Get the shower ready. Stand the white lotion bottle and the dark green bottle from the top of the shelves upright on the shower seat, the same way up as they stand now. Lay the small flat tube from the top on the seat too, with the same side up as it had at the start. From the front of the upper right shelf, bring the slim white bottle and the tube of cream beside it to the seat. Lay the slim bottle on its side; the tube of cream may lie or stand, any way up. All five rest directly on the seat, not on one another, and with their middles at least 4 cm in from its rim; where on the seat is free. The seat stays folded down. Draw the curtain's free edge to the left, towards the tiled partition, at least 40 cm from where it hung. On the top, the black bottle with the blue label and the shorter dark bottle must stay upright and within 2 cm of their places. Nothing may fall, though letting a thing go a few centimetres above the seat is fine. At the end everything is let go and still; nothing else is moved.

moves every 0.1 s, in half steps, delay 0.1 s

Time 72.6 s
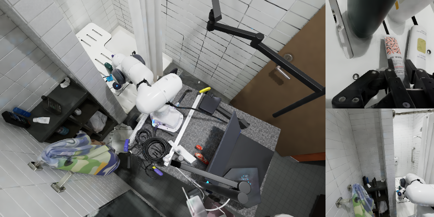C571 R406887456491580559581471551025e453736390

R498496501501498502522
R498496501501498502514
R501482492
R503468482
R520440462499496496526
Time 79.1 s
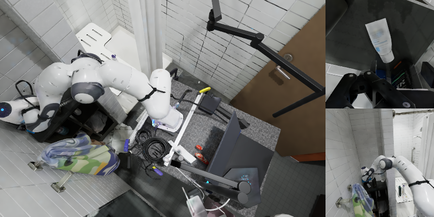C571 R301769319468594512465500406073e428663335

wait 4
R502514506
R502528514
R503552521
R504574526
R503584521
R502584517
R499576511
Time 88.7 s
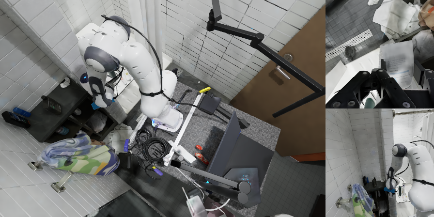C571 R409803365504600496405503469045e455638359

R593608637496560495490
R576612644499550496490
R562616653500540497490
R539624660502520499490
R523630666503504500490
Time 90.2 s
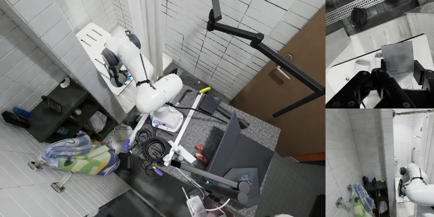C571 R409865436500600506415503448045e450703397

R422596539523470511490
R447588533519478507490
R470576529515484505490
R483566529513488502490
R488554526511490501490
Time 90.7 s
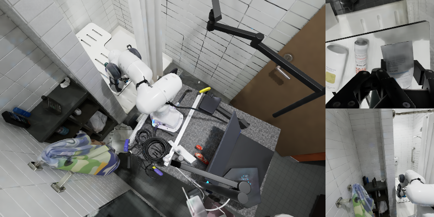C571 R398882439493599513422502437045e449724392

R492542521510492499490
R493528519507492499490
R493514517507492499490
R495506515506494498490
R495502512506494498490
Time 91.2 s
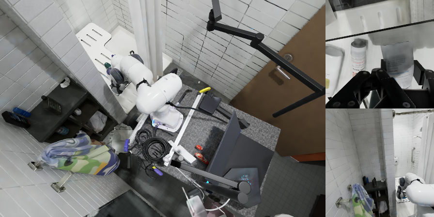C571 R397888441492599515423503436045e451734390

R496500511504494499490
R497502508504494499490
R500502506504494499490
R501504504
R504502505
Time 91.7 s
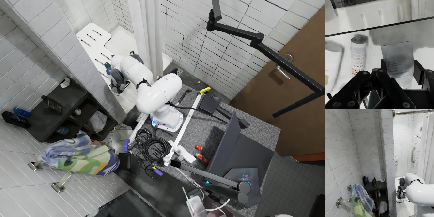C571 R396888441492598516424504435045e451734390

R504500505
R501500504
R498498501
hold
hold
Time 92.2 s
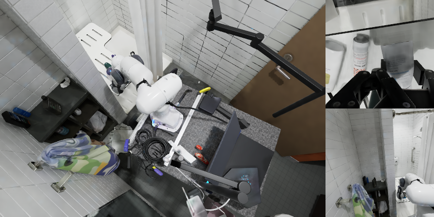C571 R397889442492598517425505434045e452735389

hold
hold
R499500493500494497490
R498502489500490494490
R497504484503484492490
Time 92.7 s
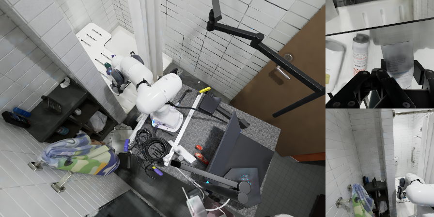C571 R396889442492598517425505434045e451735389

R498506480502482490490
R500506484502486490490
R502504490499490493490
R505502496500494494490
R506500500
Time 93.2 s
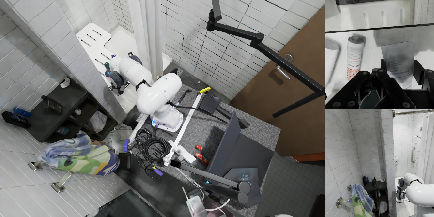C571 R395889439494598518430509429045e450735388

R504500502
hold
hold
hold
hold
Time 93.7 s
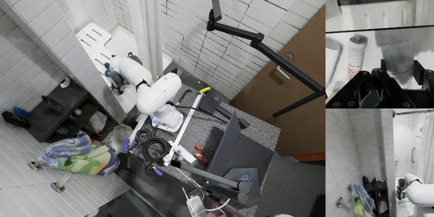C571 R396889439495598518431510428045e449735387

hold
hold
hold
R500498500498500501522
R500498500498500501522
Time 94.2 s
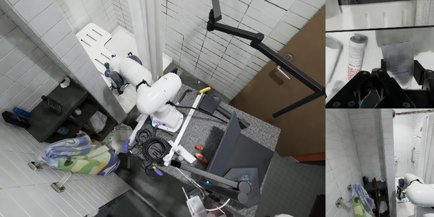C571 R396889439496598518432510428045e449735387

R500498500498500501522
R500498500498502501516
R503482497
R503466495
R521438490497510500473
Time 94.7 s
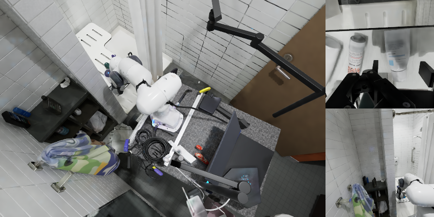C571 R395889440495598518432510427068e449732388

R538414485495518497473
R578406485492540491474
R607406486489558488491
R623412483488574486500
R629418477487582485500
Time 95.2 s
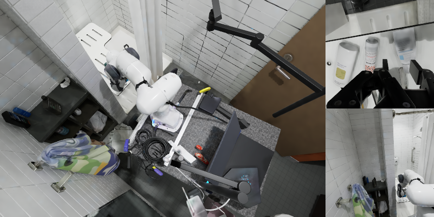C571 R403878442500599516421510440040e446721391

R618426471488588486500
R606430469489590488500
R591434468492592491500
R584438469493592492500
R577440470493592492500
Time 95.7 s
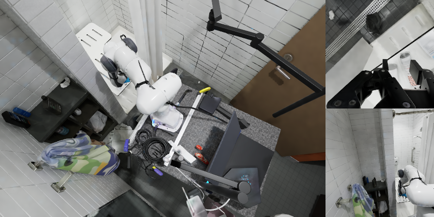C571 R421868441514599507402515488040e445705394

R573440471493592492500
R566442472495592494500
R560442471495592494500
R556442470495592494500
R553444469495592494500
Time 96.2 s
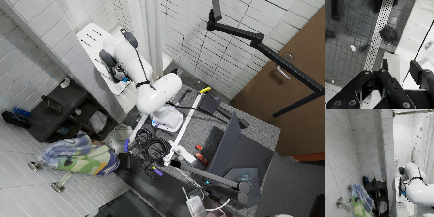C571 R432860439519598496411519541040e447696396

R549444471495592494500e514438504
R547444472495592494500e515440502
R544446472496592493500
R543446473496592493500
R541446474495592494500
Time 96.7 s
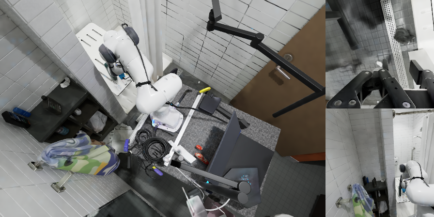C571 R440853437517597483447523582040e450688397

R541446474493592492500
R541446477492592494500
R540446479493592495500
R537448481492592497500
R537448481492592497500
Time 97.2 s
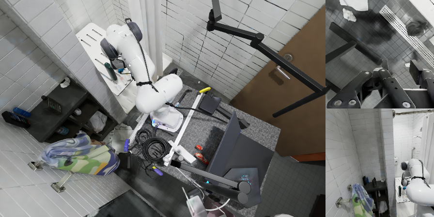C571 R446846435508596473499527596040e454681399

R534448481490594498500
R532448482490594498500
R529448485490592501500
R528448486489592502500
R526446490488592505500
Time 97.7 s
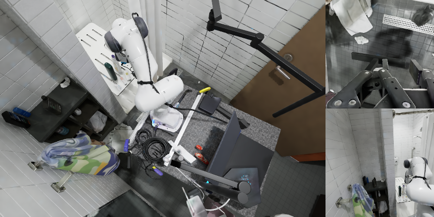C571 R452839435493595469550531581040e462675401

R526446493490594506500
R528444502492594509500
R529442506492592512500
R537438524499590517500
R543436537506588519500
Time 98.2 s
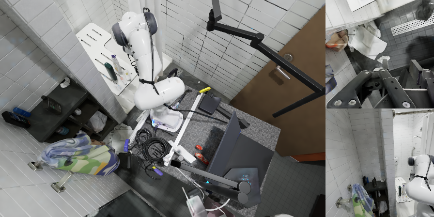C571 R458833438471592474583537541040e474668404

R552434556520572523500
R558432569534552523500
R556438570544524517500
R552446569549504510500e571464491
R541456562551488503500e547474490
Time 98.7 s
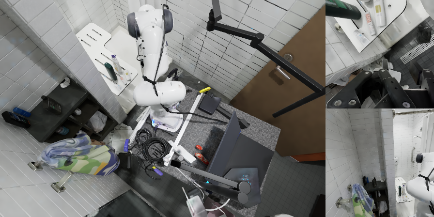C571 R467823452452588504587546517040e491662405

R530464559551478498500
R520468559554470492500
R517470565556466491500
R518472569559464488500
R524474572560462487500
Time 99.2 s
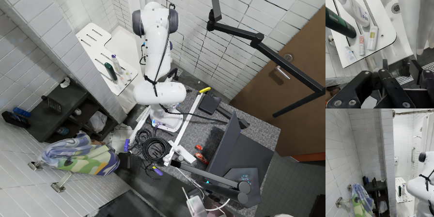C571 R472818464451583526582533547040e496659405

R527478570558464487500
R528480566555466487500
R524488551543474489500
R520494538532482491500
R514502522519492494500
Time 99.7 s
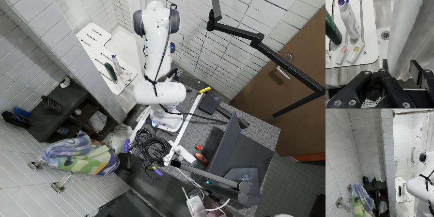C571 R475813476449575542568506573040e498659405

R511508512509498498500
R508510506
R508512503
R508512503
R508512503
R508510503
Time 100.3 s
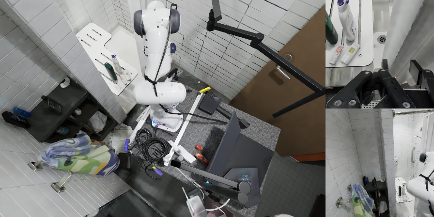C571 R476812478448573544566501575040e498660405

R507508502
R504504502
hold
hold
hold
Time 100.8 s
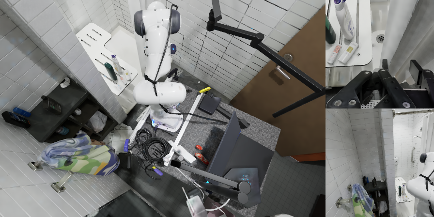C571 R477814478449573545567501575040e498661406

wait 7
R488510505
R479524513
R466544522
R455564531
R455578534
R457584535
R467576532
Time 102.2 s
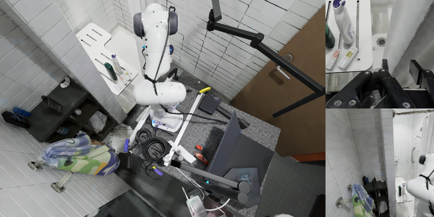C571 R471819482447572546567501575040e496667408

R477566528
R485544519498502494493
R489526512498502494493
R490510506498502494478
R489502502498500494484
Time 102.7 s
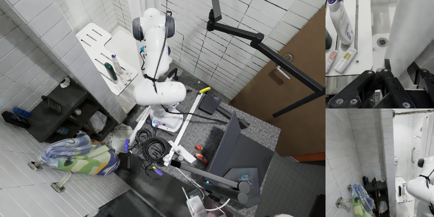C571 R466827485448572546567501575033e493675412

R489498499498500494468
R489496496497500497482
R492498497497500497483
R495498497497500497495
R495498497497500497495
